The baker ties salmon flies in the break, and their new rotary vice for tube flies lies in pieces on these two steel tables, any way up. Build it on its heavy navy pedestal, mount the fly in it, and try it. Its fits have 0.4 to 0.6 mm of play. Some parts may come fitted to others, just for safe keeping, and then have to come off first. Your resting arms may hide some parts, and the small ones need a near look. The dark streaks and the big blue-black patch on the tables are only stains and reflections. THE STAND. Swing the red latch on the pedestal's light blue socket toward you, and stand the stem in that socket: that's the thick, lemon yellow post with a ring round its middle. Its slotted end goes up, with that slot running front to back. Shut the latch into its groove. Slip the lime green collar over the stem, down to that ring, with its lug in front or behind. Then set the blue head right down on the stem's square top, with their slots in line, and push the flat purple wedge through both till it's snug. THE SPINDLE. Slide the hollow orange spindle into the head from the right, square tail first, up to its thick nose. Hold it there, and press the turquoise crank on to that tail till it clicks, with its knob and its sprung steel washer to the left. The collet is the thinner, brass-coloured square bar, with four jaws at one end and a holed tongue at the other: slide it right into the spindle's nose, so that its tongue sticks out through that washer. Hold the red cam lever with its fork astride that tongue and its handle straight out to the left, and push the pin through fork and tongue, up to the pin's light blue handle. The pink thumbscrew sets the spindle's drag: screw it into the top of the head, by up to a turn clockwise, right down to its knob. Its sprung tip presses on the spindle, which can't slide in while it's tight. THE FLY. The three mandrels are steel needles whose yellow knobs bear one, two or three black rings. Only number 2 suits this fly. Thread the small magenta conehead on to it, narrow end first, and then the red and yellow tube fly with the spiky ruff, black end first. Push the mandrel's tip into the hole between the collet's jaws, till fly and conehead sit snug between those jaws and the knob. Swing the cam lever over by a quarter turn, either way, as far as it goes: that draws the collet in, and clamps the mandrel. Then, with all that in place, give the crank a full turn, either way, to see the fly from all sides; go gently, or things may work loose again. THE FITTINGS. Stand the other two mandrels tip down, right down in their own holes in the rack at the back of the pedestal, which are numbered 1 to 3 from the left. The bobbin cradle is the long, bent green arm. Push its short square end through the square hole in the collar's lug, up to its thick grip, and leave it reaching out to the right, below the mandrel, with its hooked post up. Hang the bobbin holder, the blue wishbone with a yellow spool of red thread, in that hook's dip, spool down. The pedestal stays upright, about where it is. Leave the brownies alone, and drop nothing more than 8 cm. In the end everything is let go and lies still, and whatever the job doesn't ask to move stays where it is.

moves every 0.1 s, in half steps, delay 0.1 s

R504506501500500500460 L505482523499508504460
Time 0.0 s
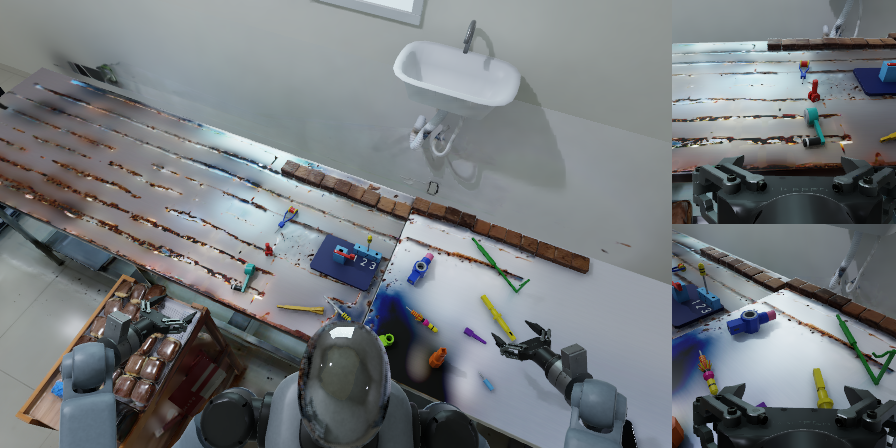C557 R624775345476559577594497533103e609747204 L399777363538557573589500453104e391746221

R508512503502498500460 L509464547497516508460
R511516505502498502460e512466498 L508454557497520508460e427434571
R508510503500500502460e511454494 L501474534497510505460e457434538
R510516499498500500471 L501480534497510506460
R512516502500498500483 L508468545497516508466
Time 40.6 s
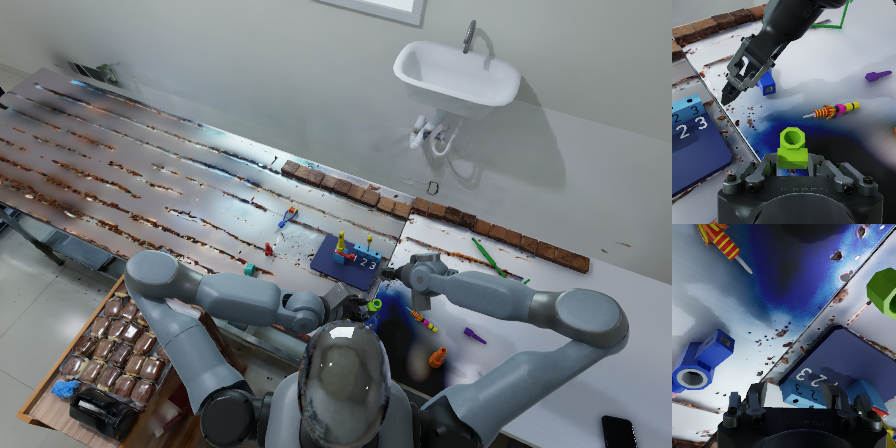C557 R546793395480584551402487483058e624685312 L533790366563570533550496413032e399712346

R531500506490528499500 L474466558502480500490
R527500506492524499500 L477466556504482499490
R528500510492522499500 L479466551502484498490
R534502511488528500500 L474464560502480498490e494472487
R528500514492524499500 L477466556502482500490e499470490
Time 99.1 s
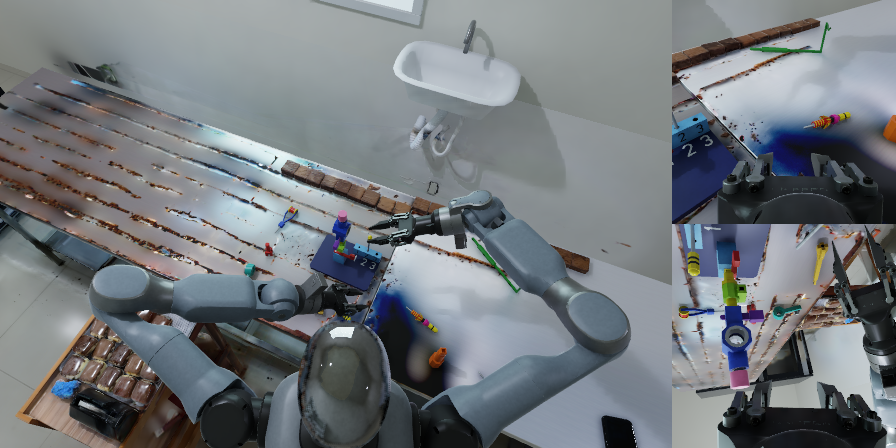C557 R528740392407536506486479403048e630694308 L532787365579558520530493405043e390706336

R519500459491508519500 L557506458501524496500
R519502459490508517500 L558504456503526495500
R517502459490508517500 L557504458503524495500
R517498459491508519500 L557504458501524496500
R517498459491508519500 L559504458501524496500e544520540
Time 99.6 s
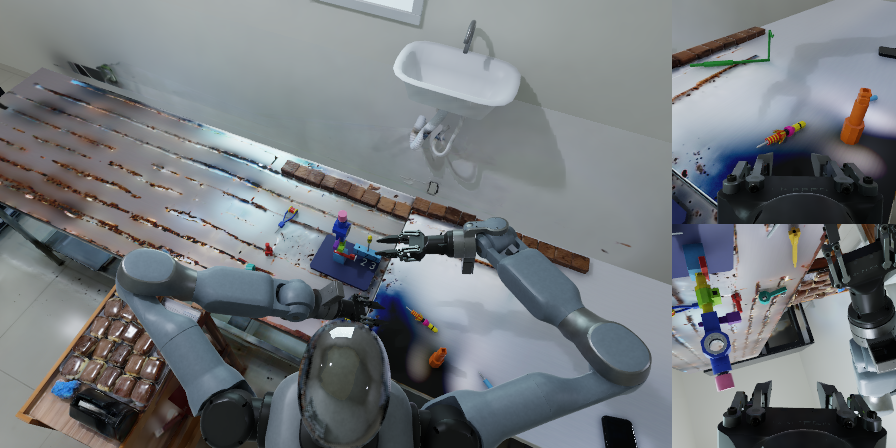C557 R533740382403521511483469407048e638703295 L546788353584555503508493401043e401707346

R517500459491508519500 L557504460501524494500e546524538
R517498459491508519500 L556506456501524494500
R519498459489510520500 L557506460503524495500
R519500459488510518500 L559504458501526496500
R517498459490508517500 L559504460501524496500
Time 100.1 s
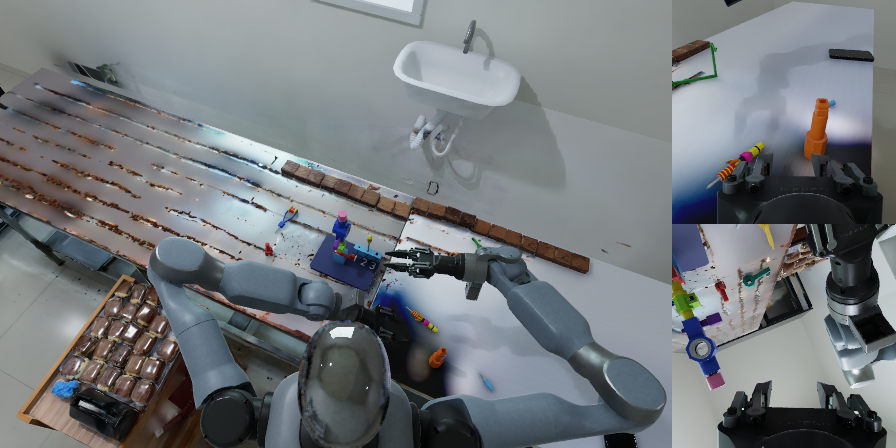C557 R538740374402507518481459411048e643712282 L560789342585552486487495401043e412710355

R515496462493508519500 L559504462503524495500
R509498477494504513500 L535502477501514496500
R511500474494504513500 L532506485502508498500e528522514
R514498470492506515500 L536510481502510498500
R516500468490508516500 L539508476500512498500
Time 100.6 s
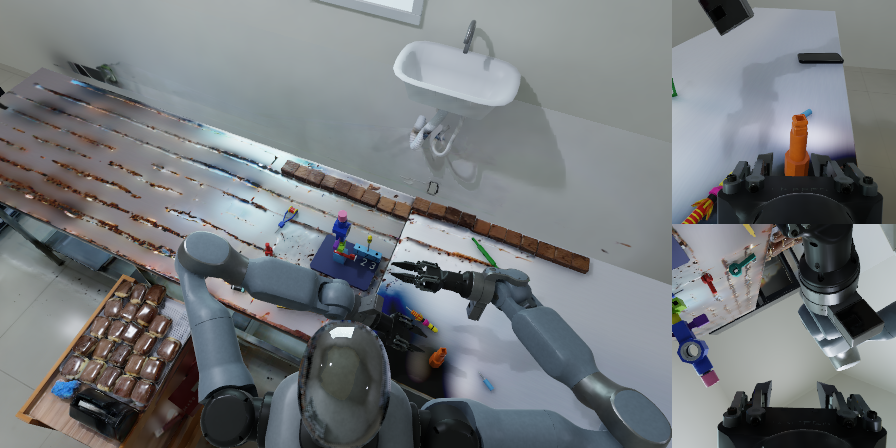C557 R542739367403495523482451415048e645721270 L571790333583550474472497404043e424713361

R509498475493506511500 L529508488500508498500
R507498477495504511500 L516502496
R507500477495504511500
R507502479495504509500
R506500483495502507500
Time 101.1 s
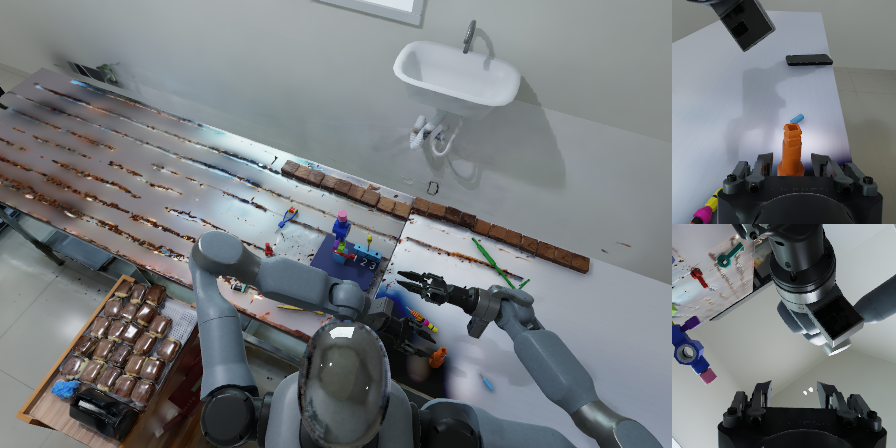C557 R545739361405487529482445418048e644729258 L575791331582549470467497406043e430715363

R504500487497502506500
R505498489497502506500
R505498489497502506500
R504500487 Le494512499
R502500488499500504500 Le494512499
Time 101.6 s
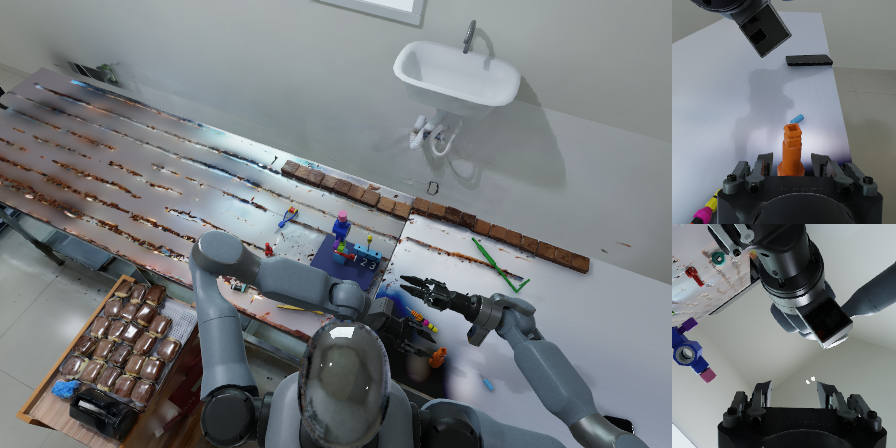C557 R547739358407484532483442420048e642733253 L575791331582549470467498406043e430716363

R501498492
R499498496
hold
hold
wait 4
L510518497
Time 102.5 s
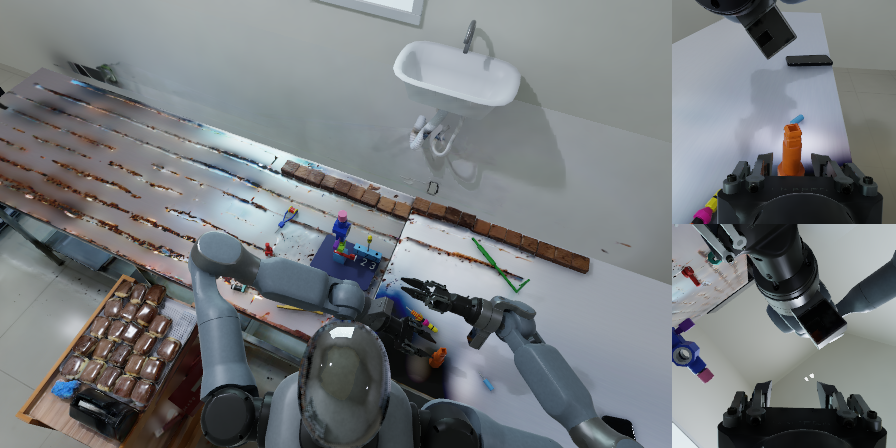C557 R547739357407482532484442420048e642734251 L575791331582549470467497406043e430717363

L517532494
L519536491
L514522498
L514514498e508526503
L518510496e508528503
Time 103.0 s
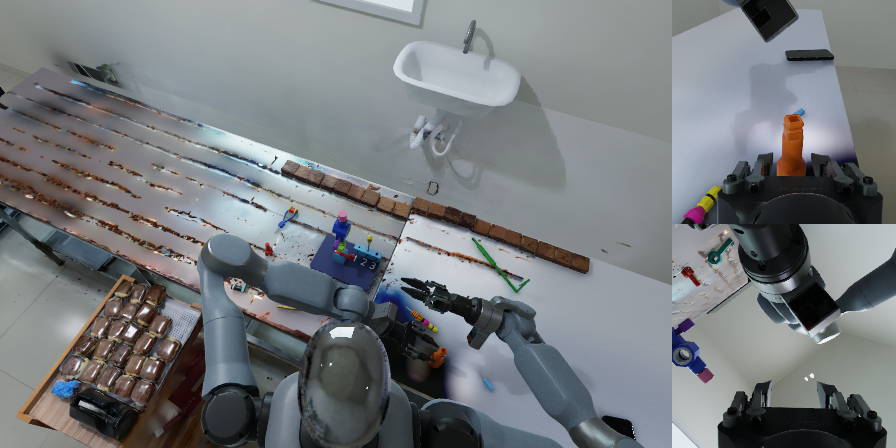C557 R547739357407482532484442420048e642734251 L579797330582549470467498406043e434722364

L517508494
L514506496
L510506499
L510506497
L510506497e504520501
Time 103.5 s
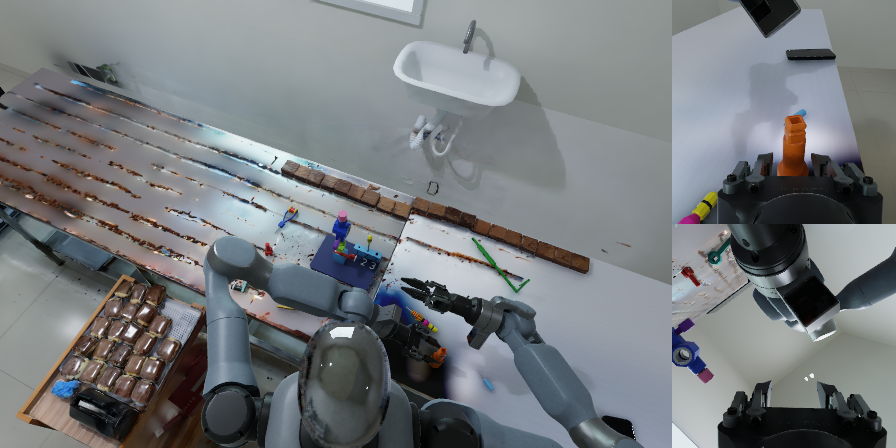C557 R547739357407482532484442420048e642734251 L582799329582549470467497406043e436725365

L510506497e502522500
L510504497
L506502499500498500467
L504500499502498500467
L502498498500500500476
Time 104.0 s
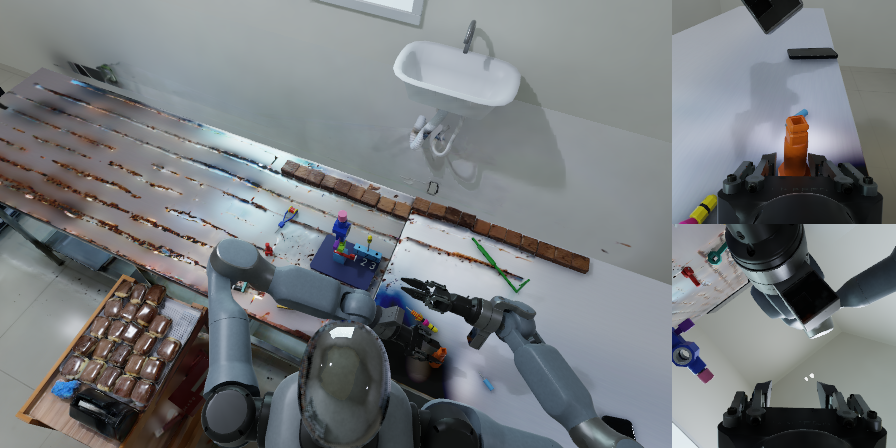C557 R547739357407482532484442420048e642734251 L584800329582549471468498405029e437728365

L499498496500500500487
L502498498500500500487
L502500498500500500487
hold
hold
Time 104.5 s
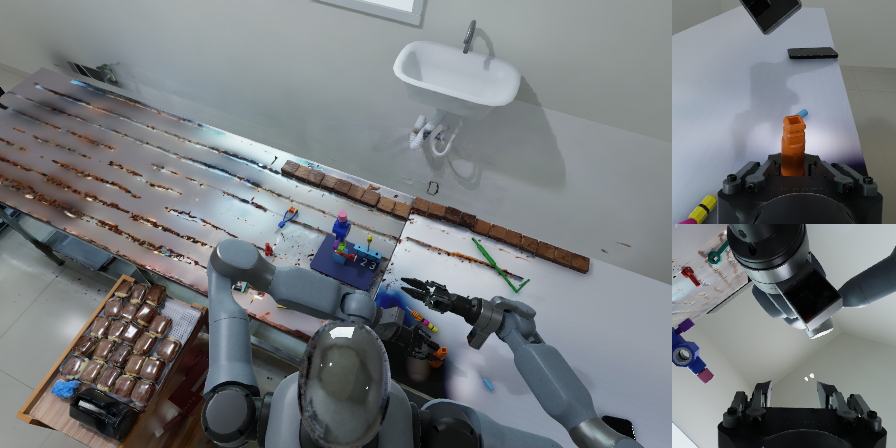C557 R547739357407482532484442420049e642733253 L584800328582549471468498405024e437728365

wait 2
R473508512
R449516523
R444518520
R444520522
R439520527
R442520522
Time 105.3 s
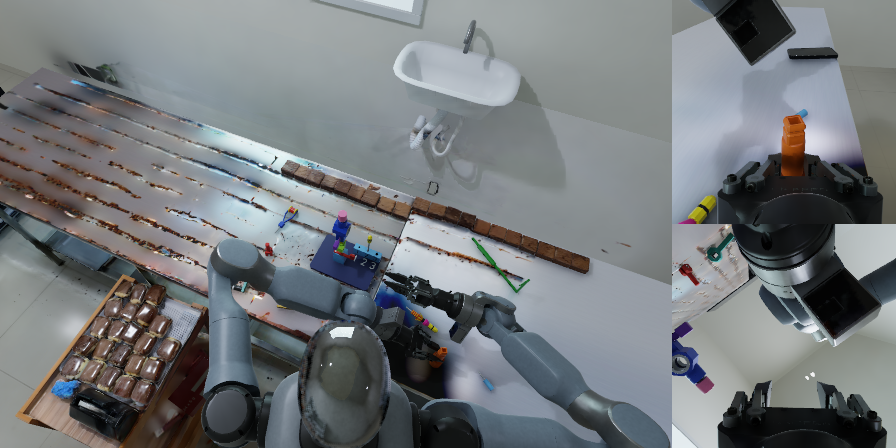C557 R535742363407481532484442420049e644724267 L584800328582549471468498405024e438728365

R442522522498500498500
R443522524
R444520520
R467510513
R475508511
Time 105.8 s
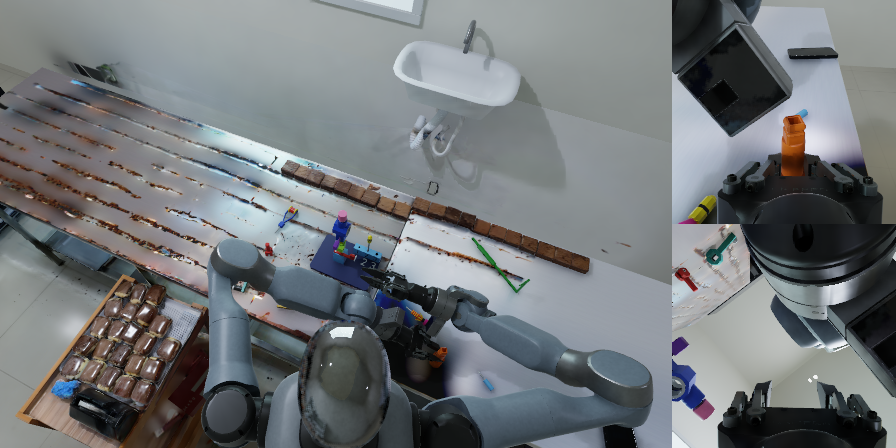C557 R522746368407482532484441421049e642713288 L584800328582549471468498405024e438728365

R476508515
R474510514
R480508513
R484506512
R487504510
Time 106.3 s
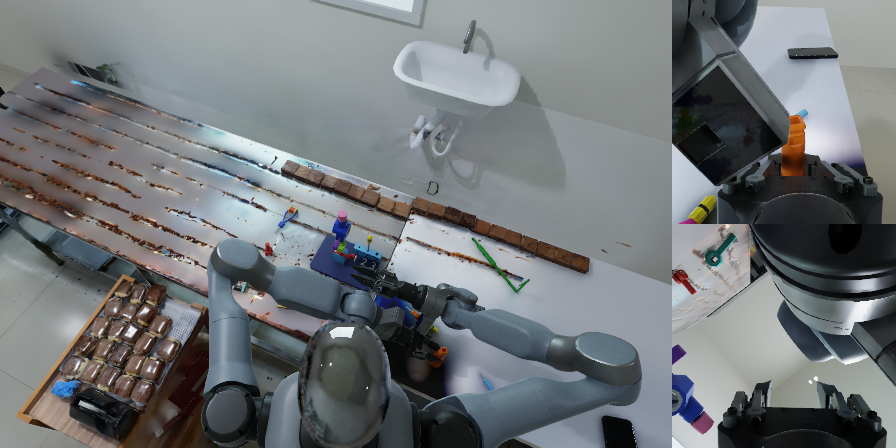C557 R516748371407482532484441421049e640711297 L584800328582549471468498405024e438728365

R491504509
R493504509
R491504509
R491502509
R491502507
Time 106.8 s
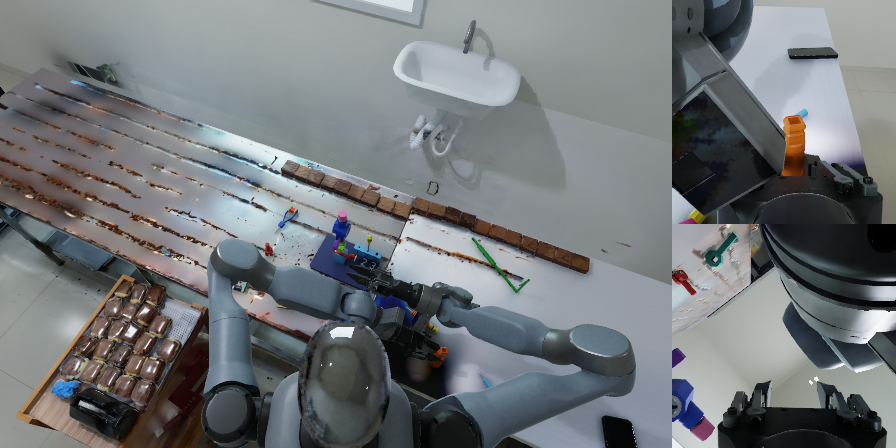C557 R513749372407482532484441421049e638710301 L584800328582549471468498405024e438728365

R495502507
R499502506
R501500506
R501500504
hold
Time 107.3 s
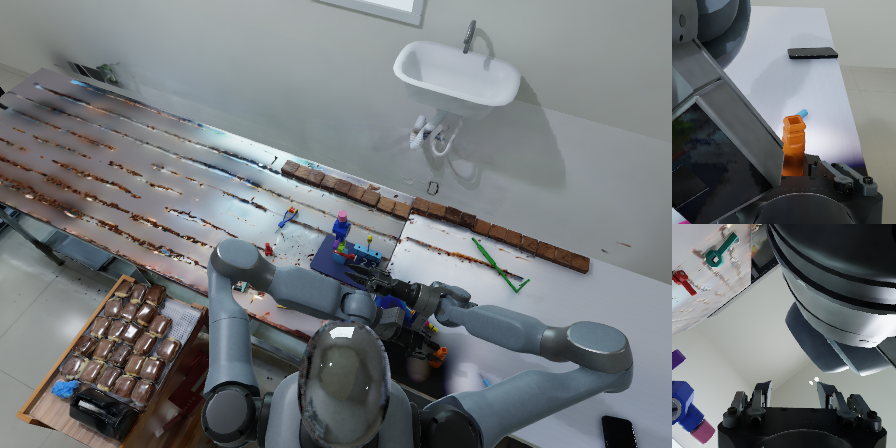C557 R513749373407482532484441421049e638710301 L584800328582549471468498405024e438728365

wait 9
R522492513
R542484525
R564484525
R573492514
R551498507
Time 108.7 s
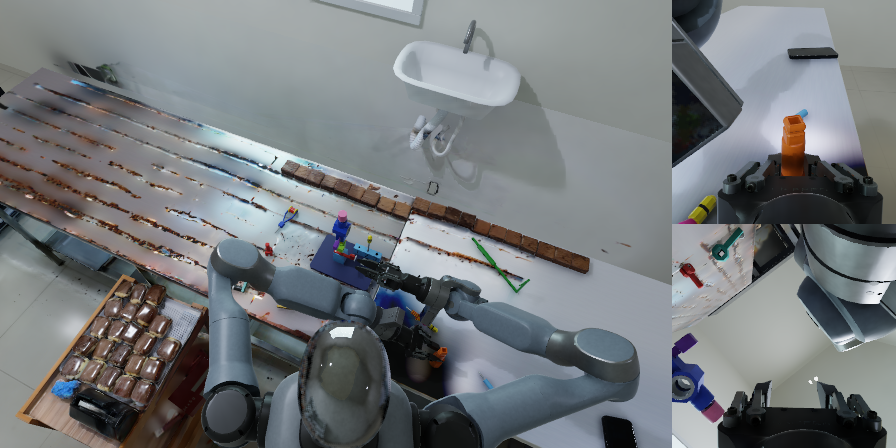C557 R521747376407483532484441421049e640711297 L584800328582549471468498405024e437728365

R551500503 L498482502498500498490
R562500495 L496464503
R575504502 L497454505500498498490
R573502500 L493458511493494495490e467508493
R575502500 L487462522487488492490e454520488
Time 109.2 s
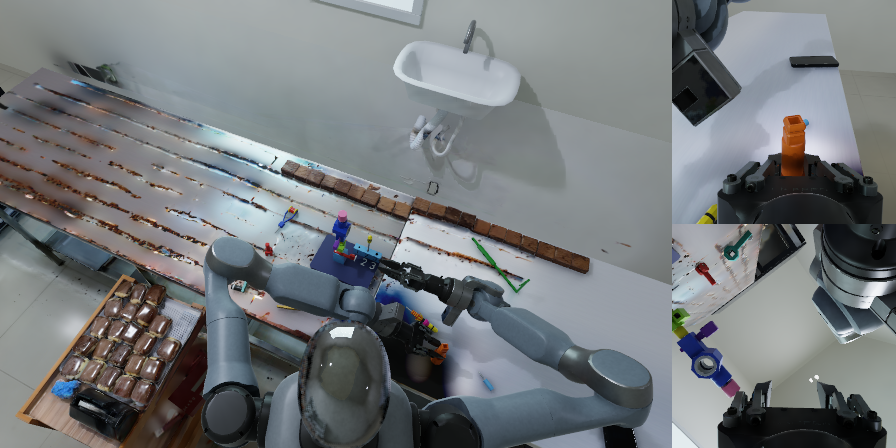C557 R536748375407483532484441421049e643714286 L583793330584547471469497405024e435726365

R573502500 L483470527483486492490
R575502500 L485466524483488490490
R576504497 L483466527482486488490
R575504500 L482470529482486488490
R573504500 L482472527482486488490
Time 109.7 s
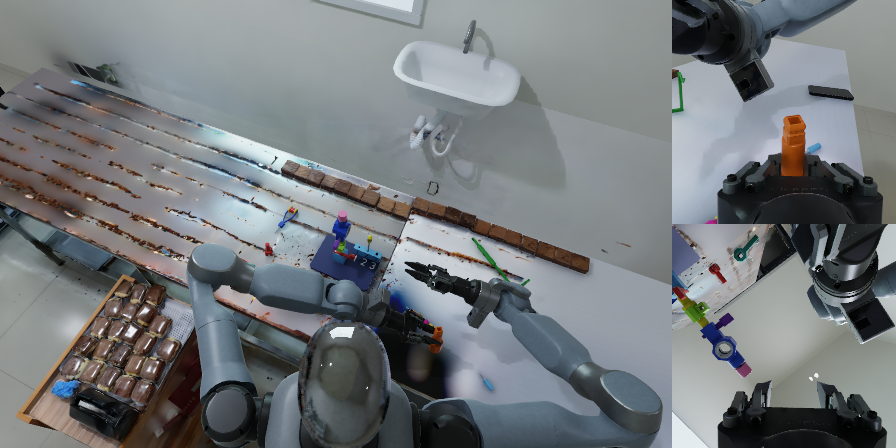C557 R556749374407483532484441421049e644718277 L579784338591534477482483403024e423730361

R575502500 L484470530482486488490e466500487
R575502500 L484472528482486488490e472492488
R545502502 L479466535480482487490
R516500502 L474462542474480485490
L474458544473478483490
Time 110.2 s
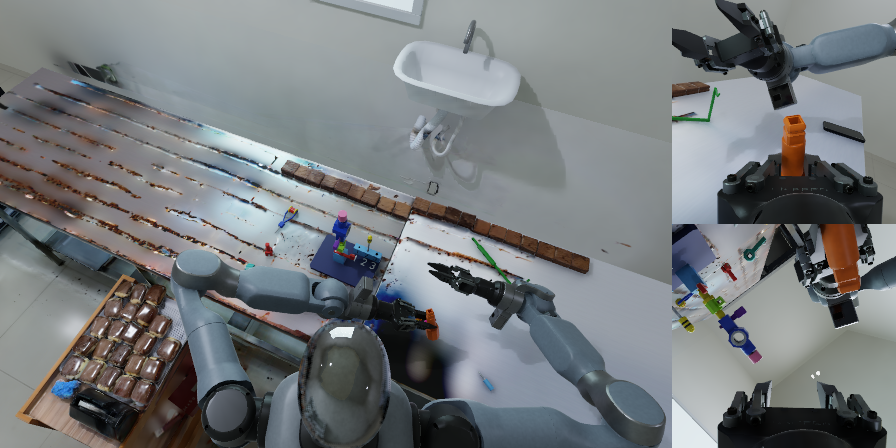C557 R568749374407483532483441421049e645720273 L575776347597521485493469405024e415732357

L476456544473478483490e465500481
L476458544473478483490e472492484
L474458544476480485490
L474458544473480483490
L474456544473478483490
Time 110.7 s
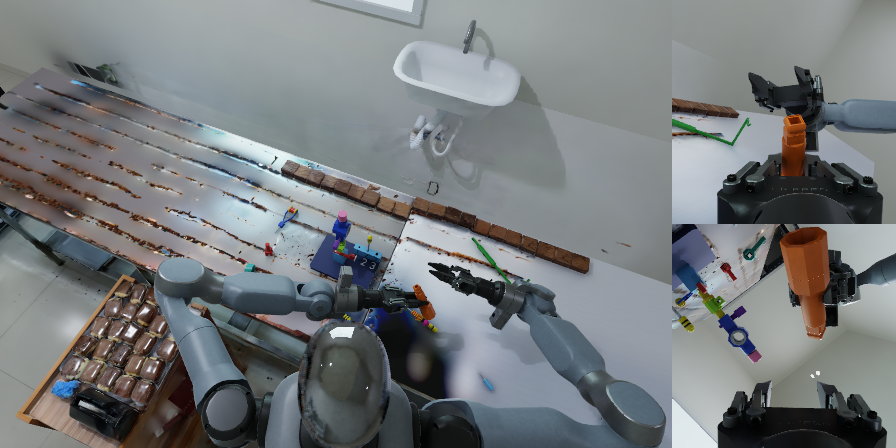C557 R569749374407483532483441421049e645720273 L569765360600505502505447415024e406734352

L474458544473478483490e480492487
L476456544473478483490e485482492
L475458542475480483490
L474456542475480483490
L475460540476480485490
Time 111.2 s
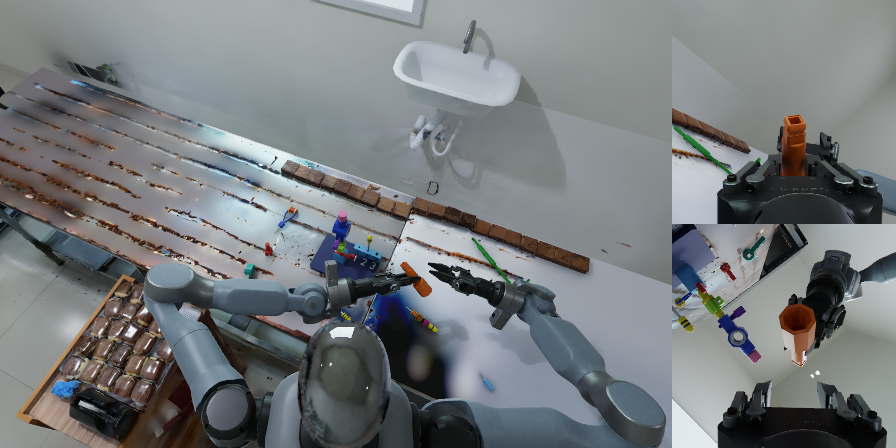C557 R569749374407483532484441421049e645720273 L562754374597494523511427433024e401734349

L480464533480484487490e496484499
L485472522484488490490e500476502
L493484511493494495490
L495486507493496495490
L491484511491494495490
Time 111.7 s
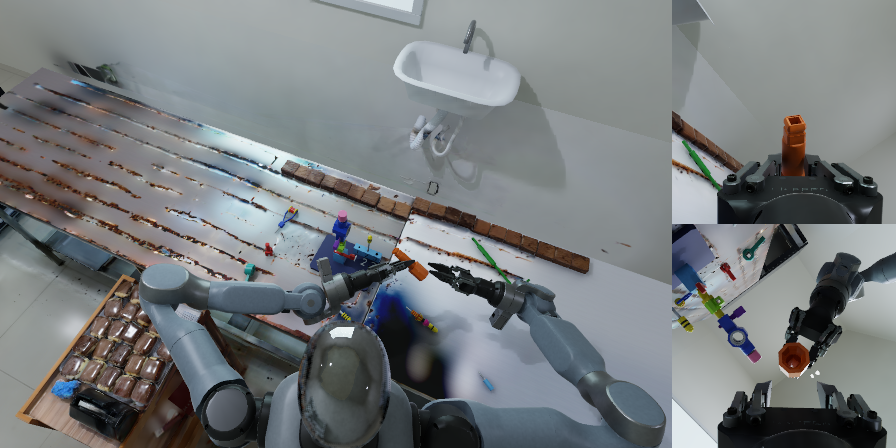C557 R569749374407483532484441421049e645720273 L558748381593490536512417446024e399732348

L491484511493494495490e500488502
L495488509495494495490e503486504
L497490505495496497490
L498490500495498497490
L497488505497498496490
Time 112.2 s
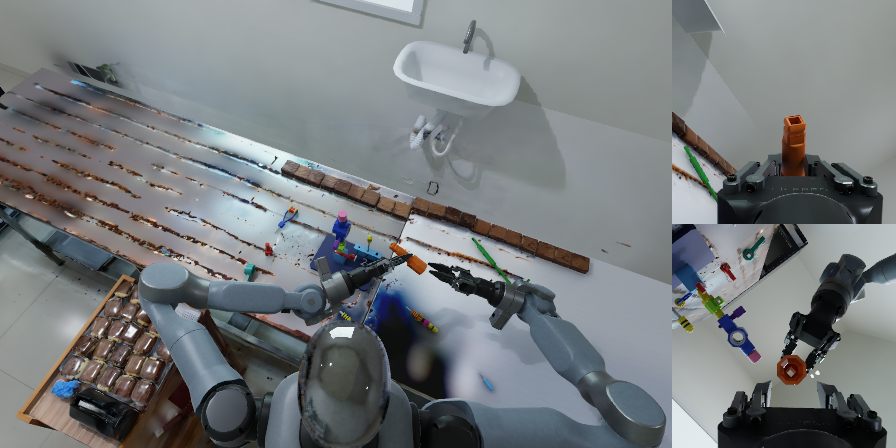C557 R569749374407483532484441421049e645720273 L556745385590489542511413452024e399731348

L495490507497498496490
L495492507495496497490
L497492505
L500496498
hold
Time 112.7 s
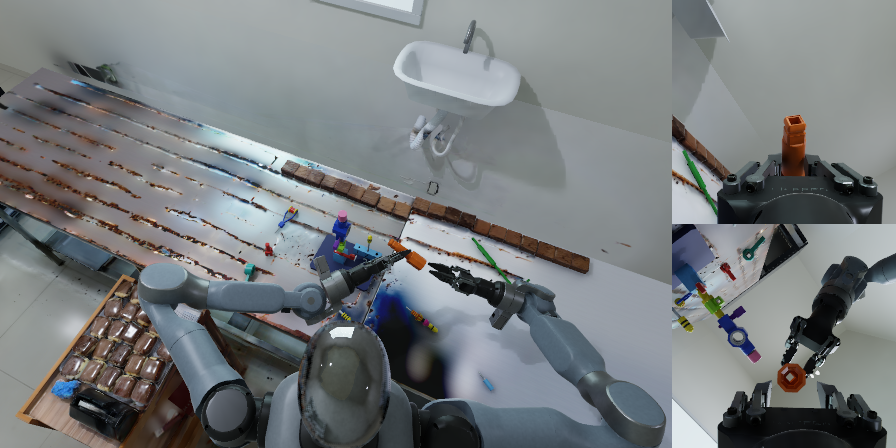C557 R569749374407483532484441421049e645720273 L556743386589488544511412454024e399731348

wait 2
R485498508
R474496514
R473498512500502500500
R477498509
R479498507
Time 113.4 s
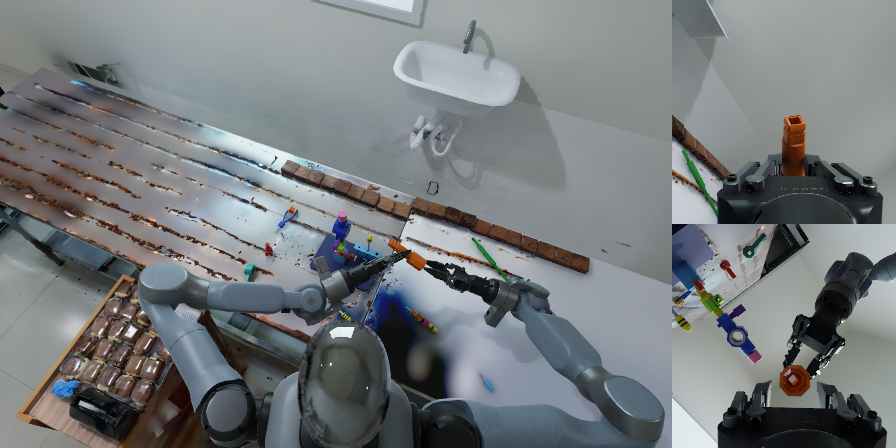C557 R565749376407482533483441421049e644719275 L556743386589488544511412454024e399731348

R481498507
R485498506
R489498506
R488498504
R489500506
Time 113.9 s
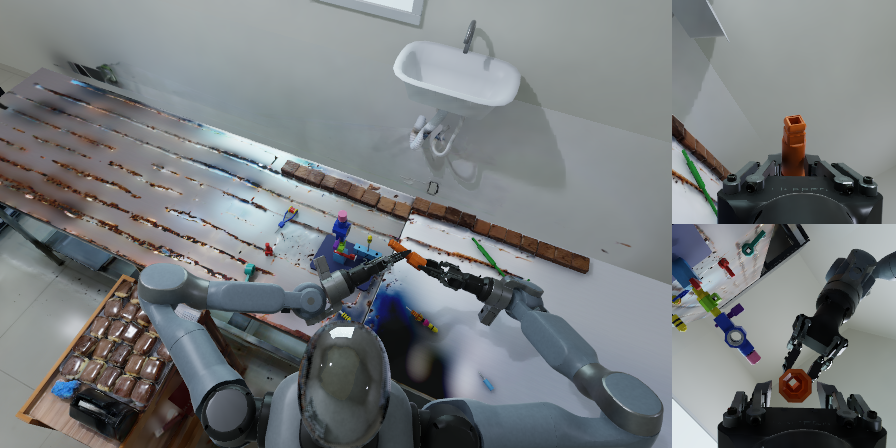C557 R561748377407482533483441421049e644718277 L556743386589488544511412454024e399731348

R489500506
R491500505
R494500503500500500472
R496500503500500500472
R498500502500500498479
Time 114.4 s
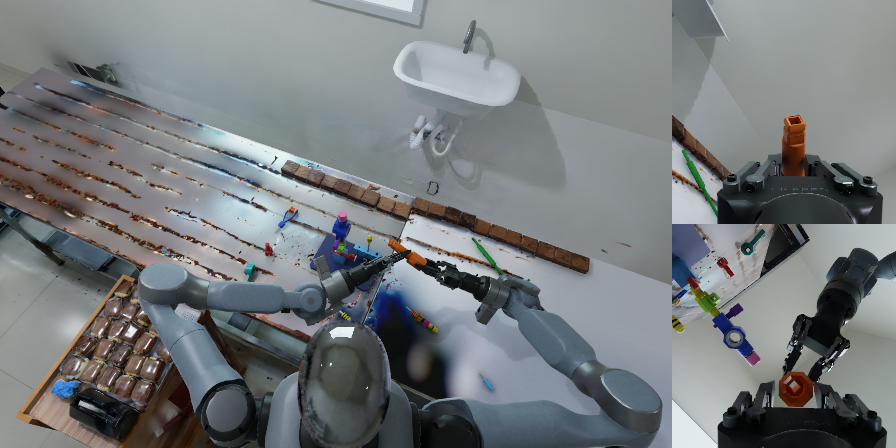C557 R559748378407482533483441421034e644717278 L556743386589488544511412454024e399731348

R500500502500500498488
R500500502500500500487
R500500502500500500487
hold
hold
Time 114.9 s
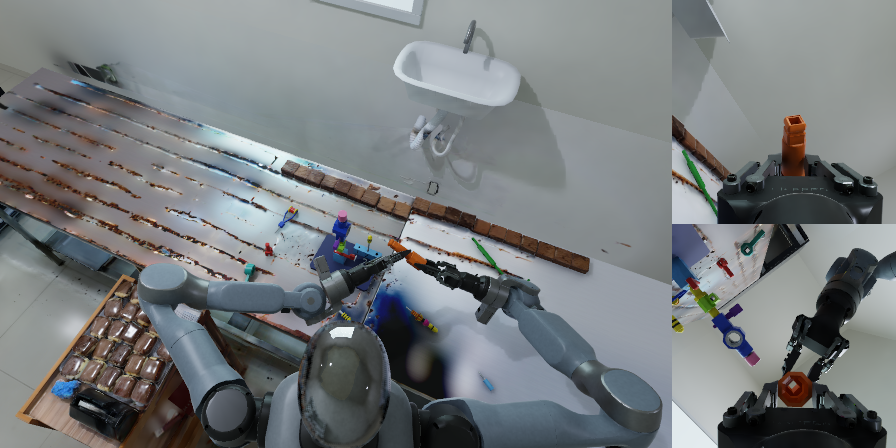C557 R559748378407482533483441421034e644717278 L555743386589488544511412454024e399731348

hold
hold
L500500498500500500514
L500500498500500500512
L500500500500500500510
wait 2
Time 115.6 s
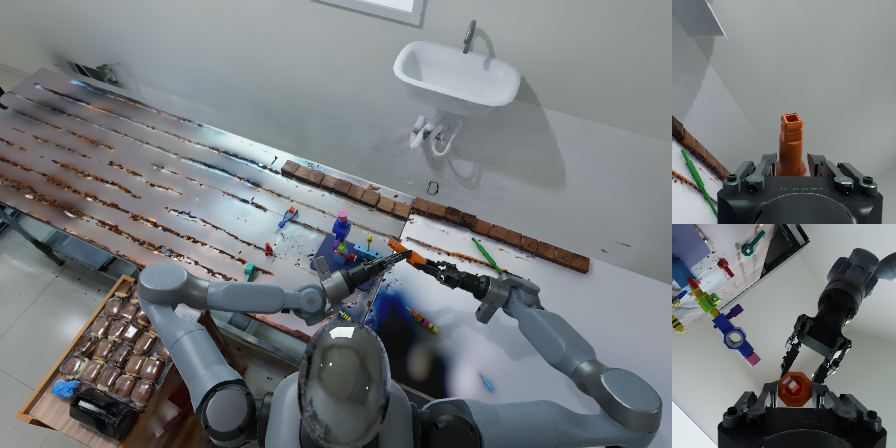C557 R559748378407483533483441421034e644717278 L556743386589488544510412454035e397731346

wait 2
L472504488
L446506475
L435508465
L464504475
L464510487503506506519
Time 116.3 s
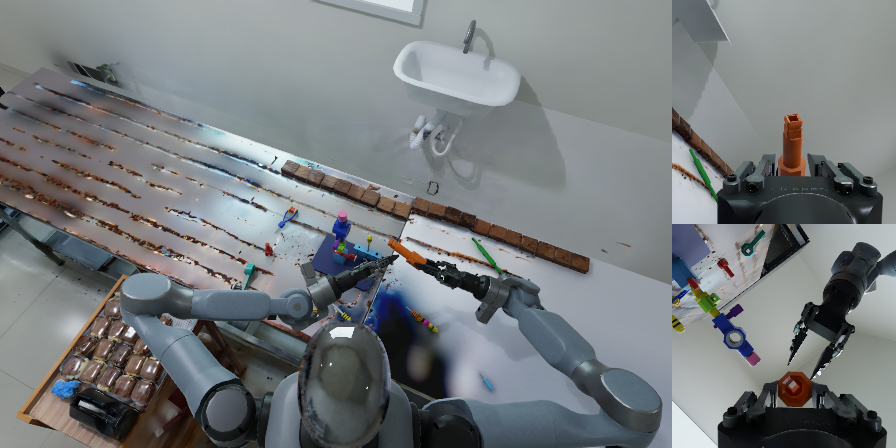C557 R559748378407483533483441421034e644717278 L546744382589488545511412454035e390730339

L448516491508510511519
L430524508513512518514
L435528511515516522500e455464436
L450518521512510516500
L450520521513510518500
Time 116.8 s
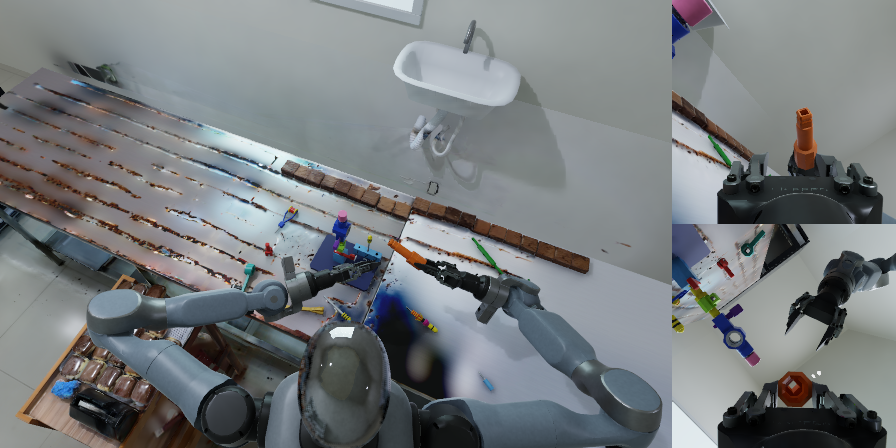C557 R559748378407483533483441421034e644717278 L533750381594496533516418445053e379725326

L442526516517514522500
L449518523512508516500
L450520521510510517500
L443526514515516520500
L449520523512508516500
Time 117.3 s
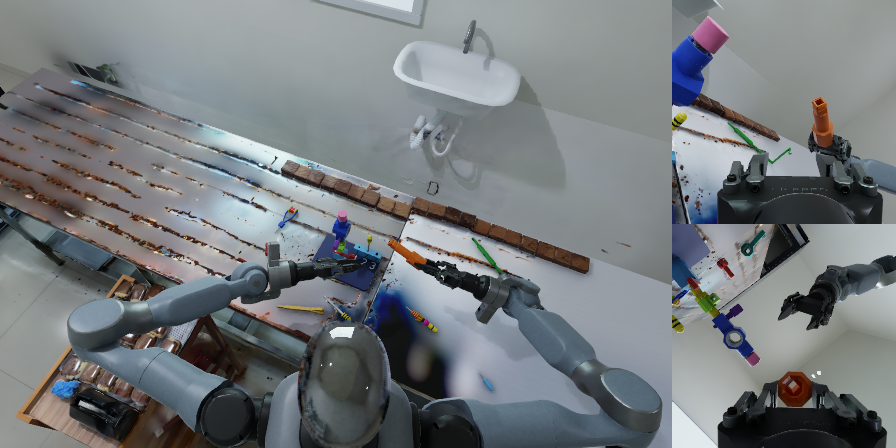C557 R559748378407483533483441421034e644717278 L522756382597509520521428433053e375722318

L450520521512508516500
L443524514515516520500
L450520521510510517500
L449518523512508516500
L442526516515514522500
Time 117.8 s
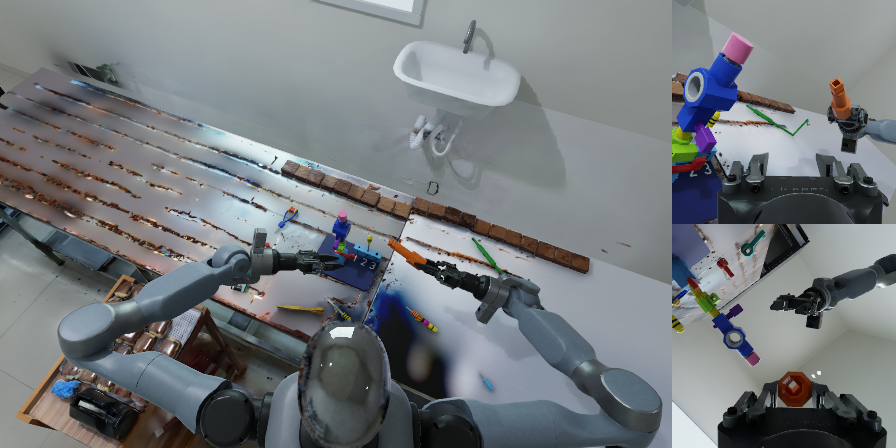C557 R559748378407483533483441421034e644717278 L509763385596524510523441422053e373720315

L450520521512510516500
L452518521512510514500
L441528514513516520500
L452518519510510517500
L452518521512508516500
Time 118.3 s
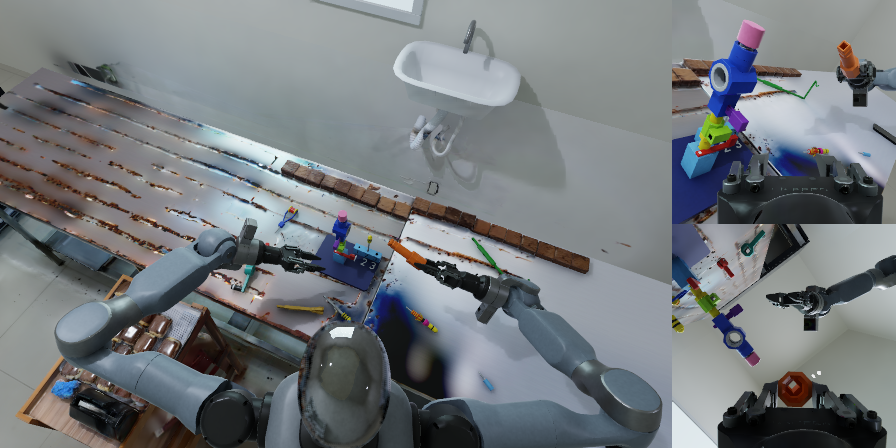C557 R559748378407483533483441421034e644717278 L496769388592538503522453414053e373718314

L443528514515516522500
L454518516510510517500
L454516518512510516500
L441528514515516520500
L454518516512510514500
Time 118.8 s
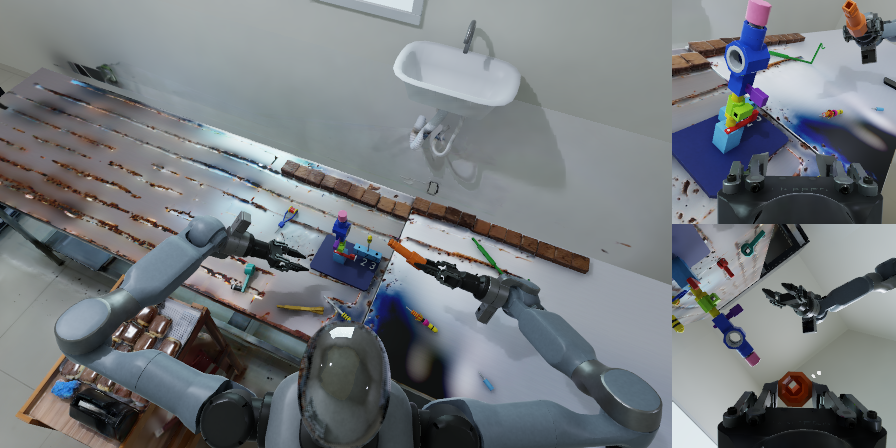C557 R559748378407483533483441421034e644717278 L484775391585553497517467407053e374716315

L454518516512510516500
L443524514515516522500e507478507
L456516516512510516500e507480507
L454518516512510516500
L441526512515516520500
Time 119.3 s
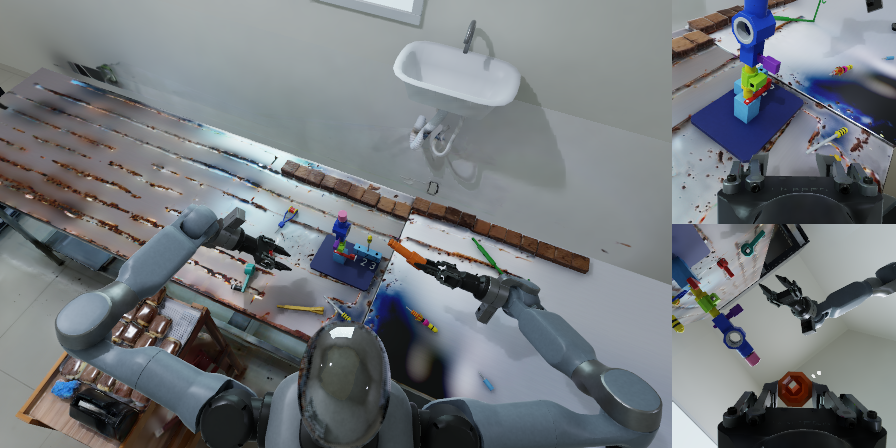C557 R559748378407483533483441421034e644717278 L470782394573568495510482402053e375712317

L454518515510512515500
L456518514510512517500
L443526514515516522500
L455516512512512514500
L455518512512512514500
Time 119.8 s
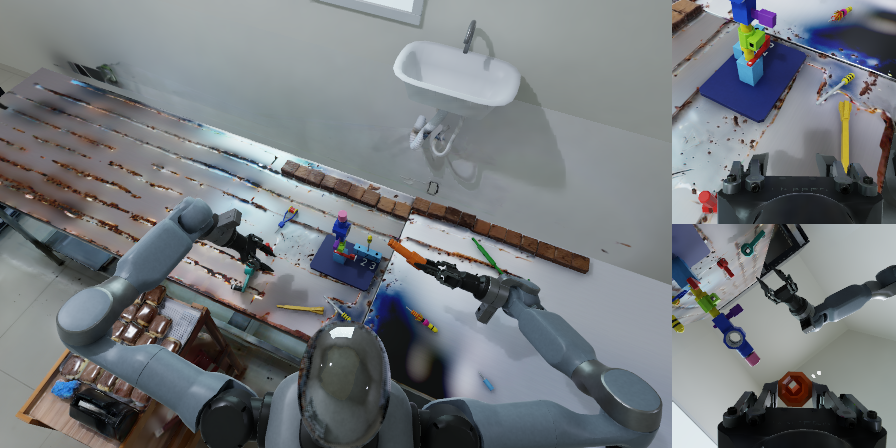C557 R559748378407483533483441421034e644717278 L457788397561579494500493400053e376710318

L442526516515516522500
L457518512510512517500
L457518512512512516500
L443526514515516520500
L457518510510512515500
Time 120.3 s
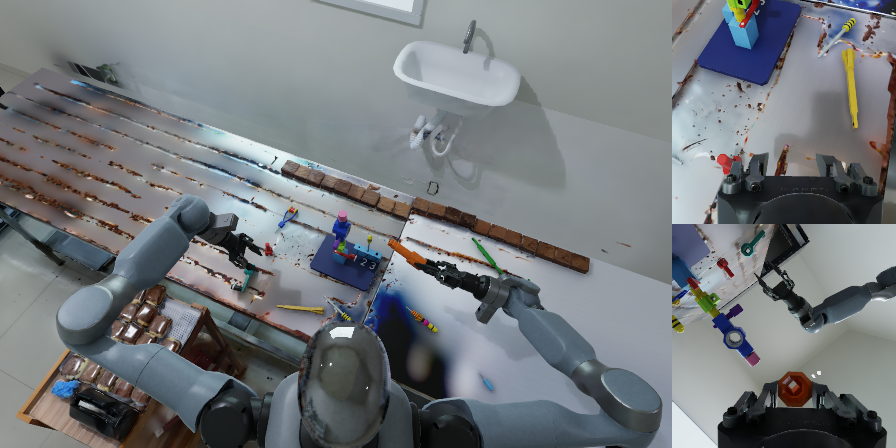C557 R559748378407483533483441421034e644717278 L443794400545589498486504401053e377708318

L463516509510510513500
L463516509510510515500
L467516507510510513500
L473514506507508509500
L482508504505504505500e502488498
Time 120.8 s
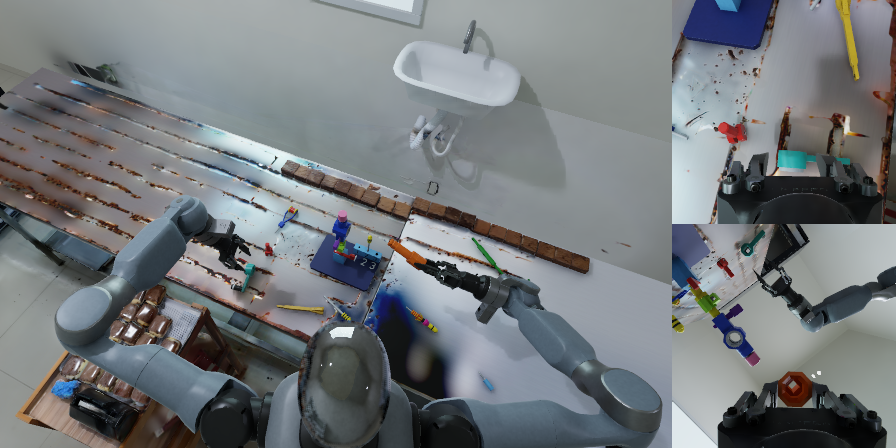C557 R559748378407483533483441421034e644717278 L435798402535594501478509403053e377708318

L488510504505504503500e504486499
L492510503505504503500
L494514501503504506500
L496510503
L496508503502502502500
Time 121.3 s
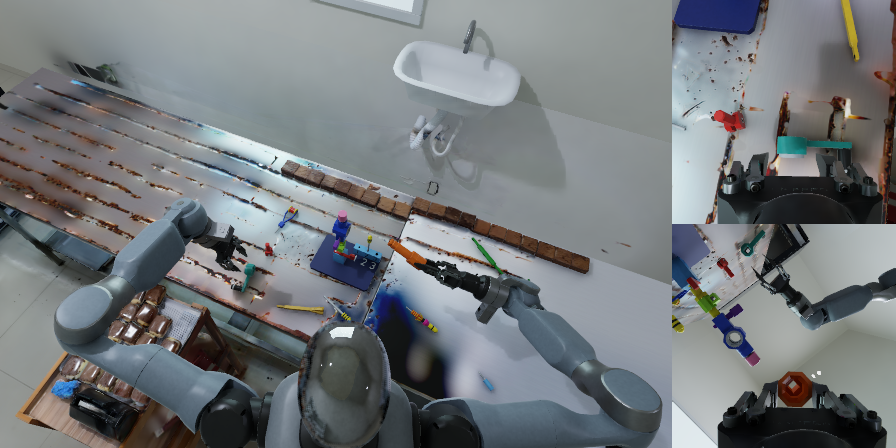C557 R559748378407483533483441421034e644717278 L432801403531595503475512404053e377706317

L494510501502502502500
L494510501503502504500
L496512501
L498508500
L500504498
